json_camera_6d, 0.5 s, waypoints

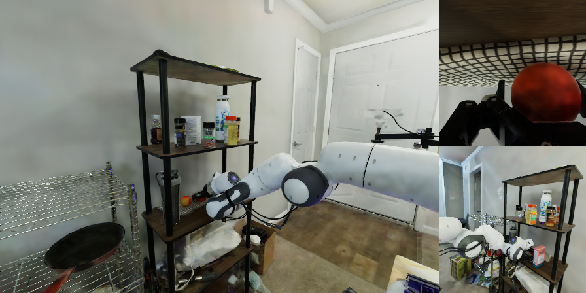R -123 293 1035, -54 44 71, -76 10 -64, 72. Camera 149, 1 -98 -17
{"arm": {"position": [-0.123, 0.293, 1.035], "rotation": [0.359, 0.891, -0.278, -0.758, 0.105, -0.643], "gripper": 0.072}}

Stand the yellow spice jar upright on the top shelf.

{"arm": {"position": [-0.068, 0.260, 0.964], "rotation": [0.413, 0.844, -0.343, -0.757, 0.109, -0.644], "gripper": 0.072}}
